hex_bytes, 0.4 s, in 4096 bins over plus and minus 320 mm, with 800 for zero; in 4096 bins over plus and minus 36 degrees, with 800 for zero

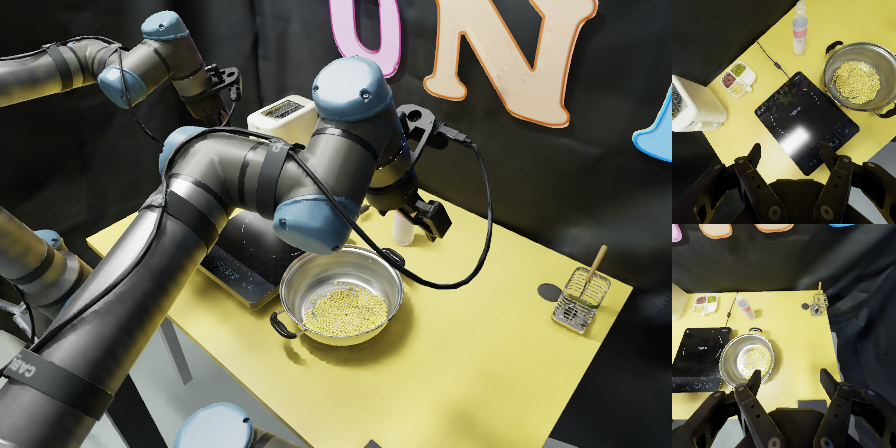R 104 485 568, 33 87 36, 74 0 -67, 87. L -253 597 980, 26 95 15, 14 12 -98, 88. Camera 912, -1 65 76, 100 2 0

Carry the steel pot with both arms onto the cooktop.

800800800800800800000958B7B9DB7BC77DD26000
